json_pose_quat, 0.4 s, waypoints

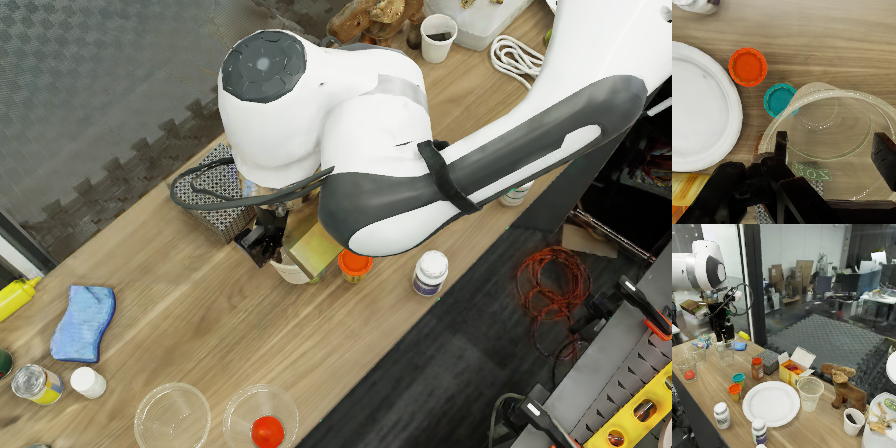R 555 220 217, -3 -1 -100, -1 100 -1, 58. Camera 289 415 989, 29 -29 -91, -71 -71 0
{"arm": {"position": [0.555, 0.220, 0.217], "rotation": [0.014, 0.003, -1.000, 0.004], "gripper": 0.058}}

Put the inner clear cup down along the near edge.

{"arm": {"position": [0.527, 0.322, 0.202], "rotation": [-0.001, 0.001, -1.000, 0.002]}}
